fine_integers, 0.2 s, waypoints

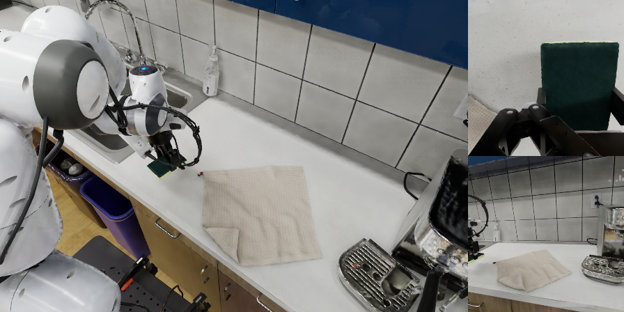R 463 209 76, 2 0 -100, 21 98 0, 66. Camera 2 -362 832, 58 39 -72, 56 -83 0
46272,20901,7608,3375,31053,6,6621

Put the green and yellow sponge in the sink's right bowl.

47820,26539,10023,2732,31312,1412,2533
